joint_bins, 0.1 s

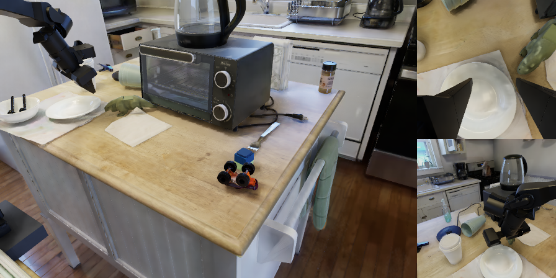R joints 32 125 108 -54 13 45, 441 230 86, 38 -3 -93, -24 -97 -7, 63. Camera -68 -550 405, 71 46 -53, 52 -85 -4

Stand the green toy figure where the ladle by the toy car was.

121 128 128 126 134 145 185
